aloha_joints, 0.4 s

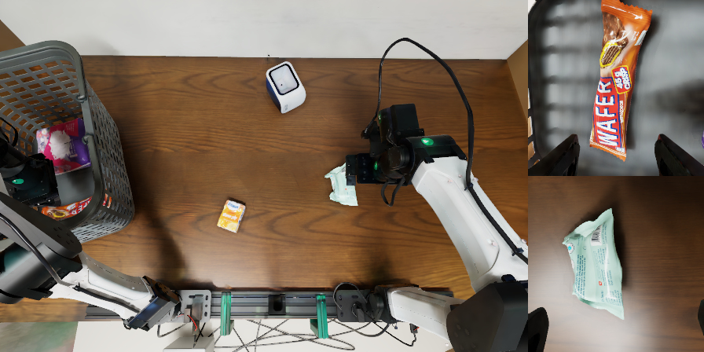R joints 5 86 63 -55 1 5, 300 -222 136, 22 1 -98, 2 -100 0, 91. L joints 43 112 94 -75 -6 -71, 247 513 139, -11 6 -99, 91 41 -7, 47. Camera 63 34 789, 33 -1 -94, 0 -100 1
[0.759, 1.953, 1.646, -1.307, -0.109, -1.239, 0.48, 0.085, 1.493, 1.097, -0.955, 0.010, 0.096, 0.93]

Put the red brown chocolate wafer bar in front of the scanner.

[0.789, 1.975, 1.533, -1.187, -0.046, -1.122, 0.64, 0.085, 1.493, 1.097, -0.955, 0.010, 0.096, 0.94]
